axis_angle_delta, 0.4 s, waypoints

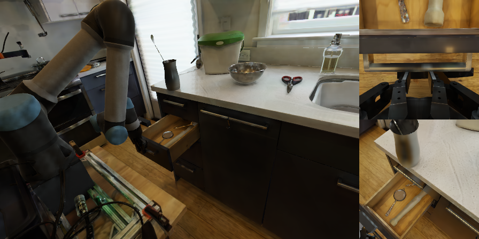R 359 59 -224, 6 0 -100, 0 -100 0, 31. Camera -5 -643 367, 60 62 -51, 65 -74 -14

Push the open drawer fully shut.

position: 3.8 0.2 -0.1; rotation: -0.03 -1.00 0.03 5.1
